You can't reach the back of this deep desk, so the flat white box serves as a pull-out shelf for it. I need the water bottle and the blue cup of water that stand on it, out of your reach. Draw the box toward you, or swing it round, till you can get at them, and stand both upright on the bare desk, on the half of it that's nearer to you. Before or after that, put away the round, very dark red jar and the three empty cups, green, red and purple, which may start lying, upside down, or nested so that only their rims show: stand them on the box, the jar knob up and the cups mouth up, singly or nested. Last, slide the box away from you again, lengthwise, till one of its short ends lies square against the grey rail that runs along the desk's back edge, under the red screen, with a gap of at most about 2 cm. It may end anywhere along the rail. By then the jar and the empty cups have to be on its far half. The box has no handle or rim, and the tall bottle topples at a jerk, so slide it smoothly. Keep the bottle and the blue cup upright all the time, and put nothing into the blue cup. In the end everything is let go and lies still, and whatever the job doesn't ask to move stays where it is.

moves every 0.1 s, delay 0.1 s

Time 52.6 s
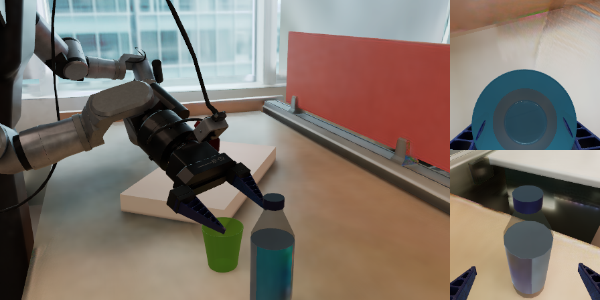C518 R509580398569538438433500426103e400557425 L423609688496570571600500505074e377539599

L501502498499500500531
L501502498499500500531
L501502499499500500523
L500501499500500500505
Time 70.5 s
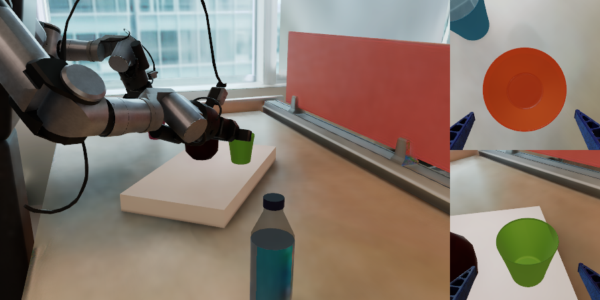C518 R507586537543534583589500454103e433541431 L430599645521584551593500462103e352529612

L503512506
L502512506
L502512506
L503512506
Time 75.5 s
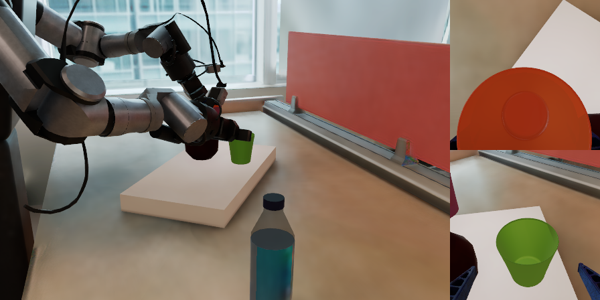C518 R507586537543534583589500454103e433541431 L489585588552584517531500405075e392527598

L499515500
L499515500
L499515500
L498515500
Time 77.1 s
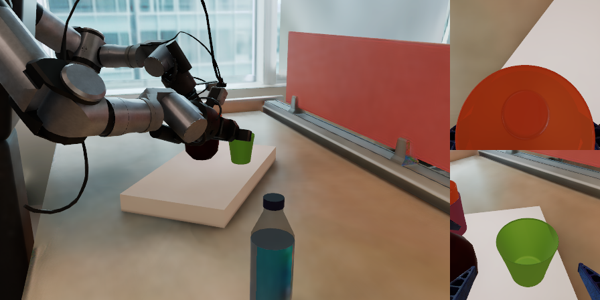C518 R507586537543534583589500454103e433541431 L488599589552584517531500405101e391532595

hold
hold
hold
L499498500
L497496499
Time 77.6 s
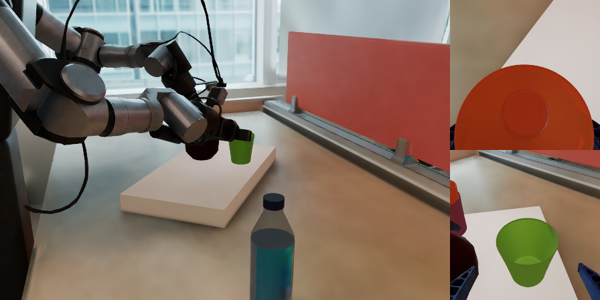C518 R507586537543534583589500454103e433541431 L488599588552584517531500405103e391532595

L495492498
L494490499
L494488499
L494488499
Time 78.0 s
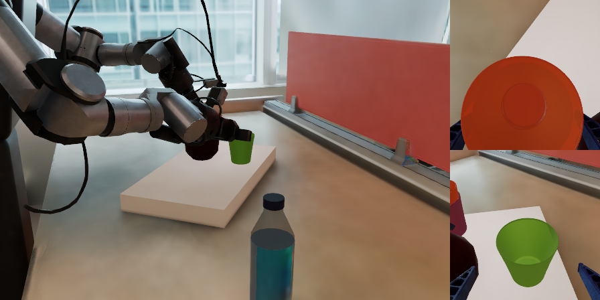C518 R507586537543534583589500454103e433541431 L486596588551584517531501405103e390532596

L494488499
L494488499
L495487499
L496487500
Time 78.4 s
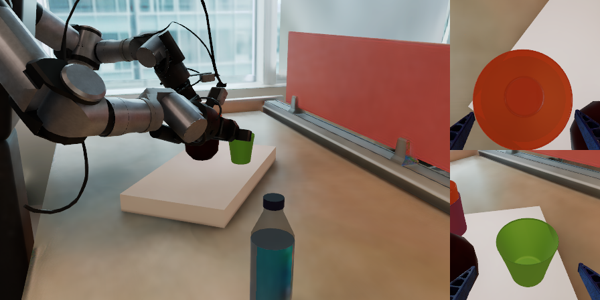C518 R507586537543534583589500454103e433541431 L483591587551584517531501405103e389531598

L497486500
L497486500
L498485500
L498485501
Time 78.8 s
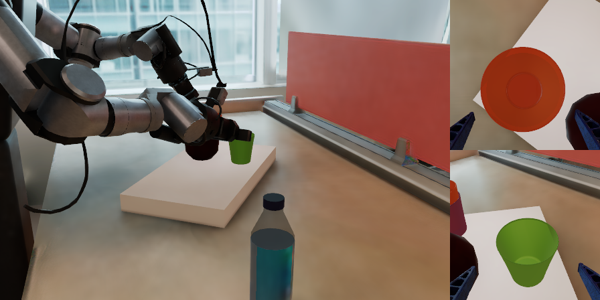C518 R507586537543534583589500454103e433541431 L482587586551584517531501405103e388529600

L499488500
L500491500
L500494501
L501496502
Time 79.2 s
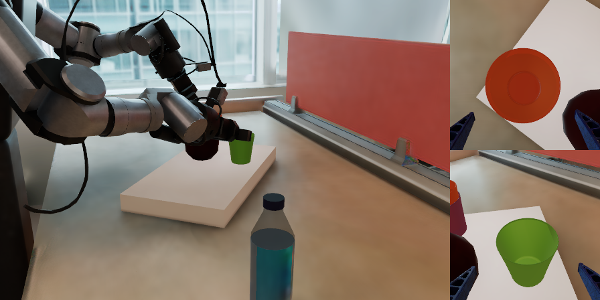C518 R507586537543534583589500454103e433541431 L481583586551584517531501405103e388528601

L501498501
L501498501
L501498501
L501498501
L501498501
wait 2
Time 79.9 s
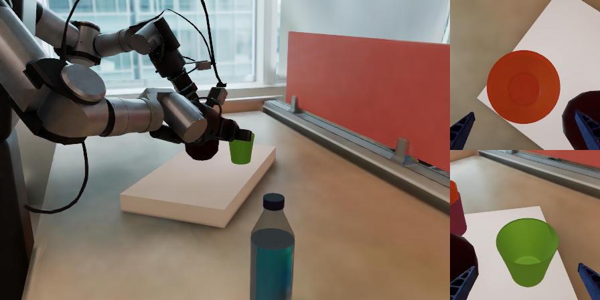C518 R507586537543534583589500454103e433541430 L481583586552584517531500405103e388528601

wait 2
R501503496499500501500e501498498
R503511483496500505500e502496494
R504520467493501510500e502493488
R505523453492503514500e502490483
R501525443491503518500e502488480
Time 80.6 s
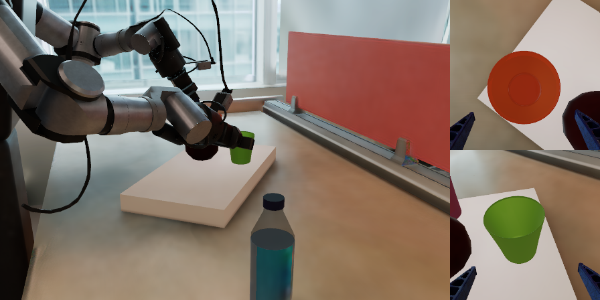C518 R507590531540542581588505454103e434539428 L481582586552584517531500405103e388528601

R496520438491502520500e502486478
R492512438492502520500e501485478
R488504442494501519500e500484479
R485498449497501518500e500485481
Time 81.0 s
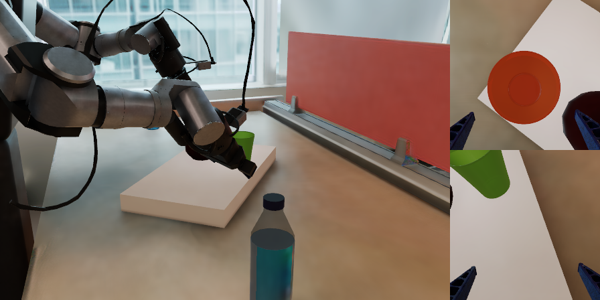C518 R504599503525564573582526449103e435533418 L481582586552584517531500405103e388528601

R486494458498500514500e499486483
R488492469498500510500e499489488
R493494482499500506500e499494493
R496497494e500498498
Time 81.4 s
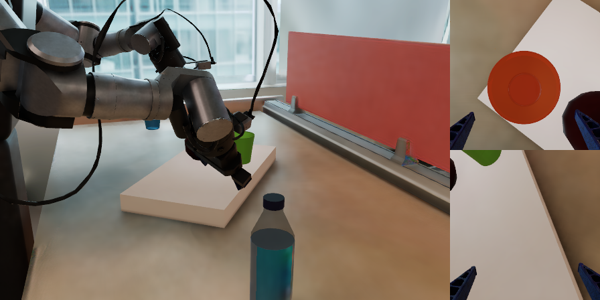C518 R499597487513569571576539448103e434528412 L481582586552584517531500405103e388528601

hold
hold
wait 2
L497499499499499500500e497498503
L488495495496496499500e492494509
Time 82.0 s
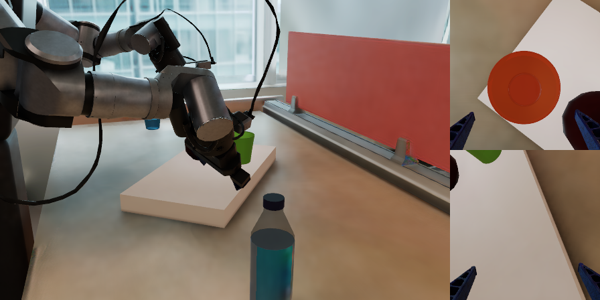C518 R498596486512570571575540448103e434527411 L481582586552584517532500405103e387527602

L477492488493494499500e487489516
L466493484492493500500e483485519
L461496483492493502500e482484518
L462499485493494503500e485486514
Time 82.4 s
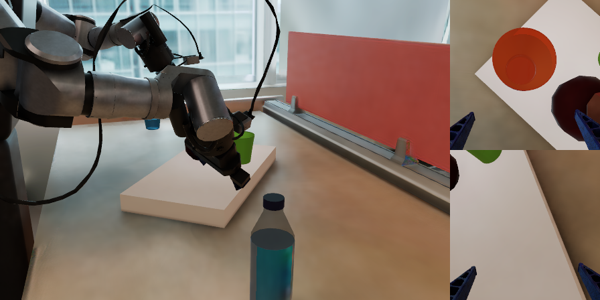C518 R498596486512570571575540448103e434527411 L471578582551585514542489410103e383522608

L474501490496496502500e490491509
L488503495e496497503
L496503497
L498503499
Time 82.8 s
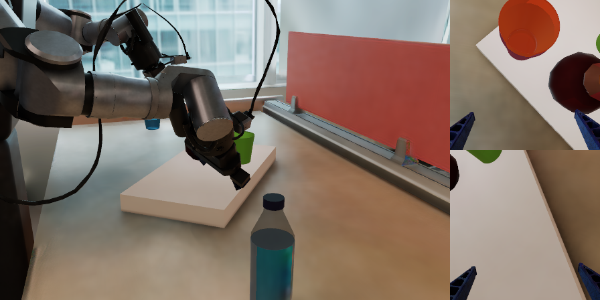C518 R498596486512570571575540448103e434527411 L463578579549586512547486413103e379519611

L498503499
L498502499
L498502499
L498502499
L499501499
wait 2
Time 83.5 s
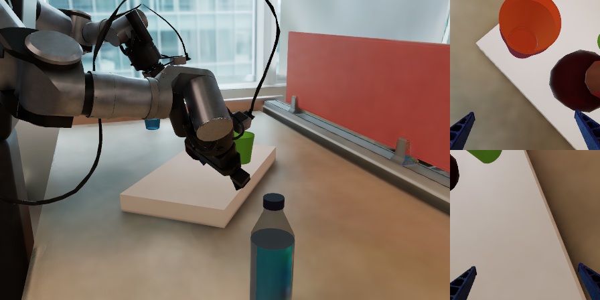C518 R498596486512570571575540448103e434527411 L462578578549587512547486413103e379519611

L500502497e501502499
L499508487498498501500e506506495
L498516472496496501500e511512489
L497521460495494501500e516518483
L494523449493493502500e519521477
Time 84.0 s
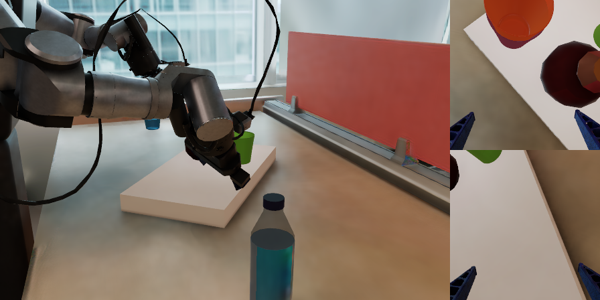C518 R498596486512570571575540448103e434527411 L462583571547588511552483416103e382523607

L492523441493493502500e521522472
L490522435493493501500e522522467
L487519431493493500500e521522464
L485514431493493499500e519519462
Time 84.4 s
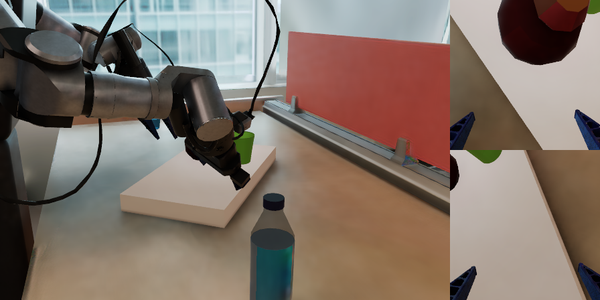C518 R498596486512570571575540448103e434527411 L458592545545589507562475426103e391532595

L483509432493494498500e517516461
L483505437493495497500e515513462
L483502444494496497500e512510465
L485499454495496497500e509508469
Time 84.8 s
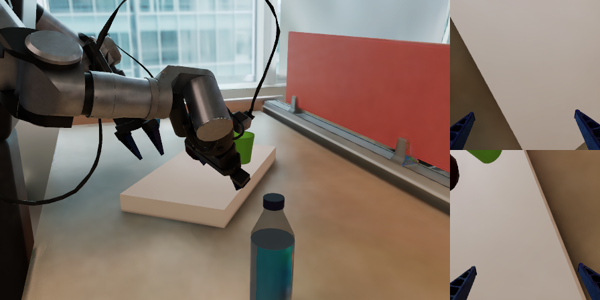C518 R498596486512570571575540448103e434527411 L452596520547588502568466435103e397538581

L489498466496497497500e506505477
L494499481e504502487
L498500494e502500495
hold
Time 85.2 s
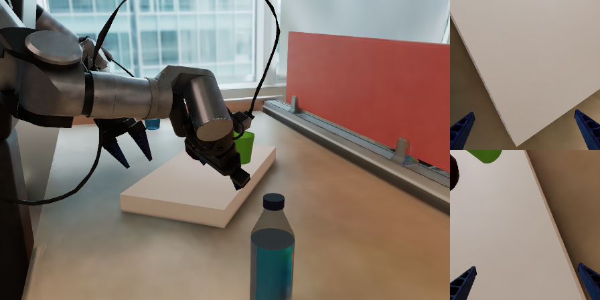C518 R498596486512570571575540448103e434527411 L447595505550587499569460440103e400541571

hold
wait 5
R500502501 L501502500
R501504502 L501504500
R501509504 L502509499
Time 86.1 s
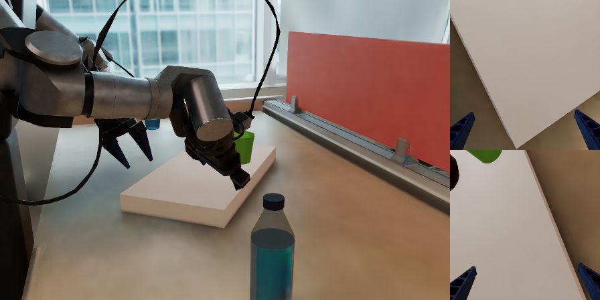C518 R498597486512570571575541448103e434528411 L447596505550587499569460440103e400541571

R501512505 L502513499e503495502
R502513506 L502515500e504495503
R502512505 L504512502
R502512505 L503513501
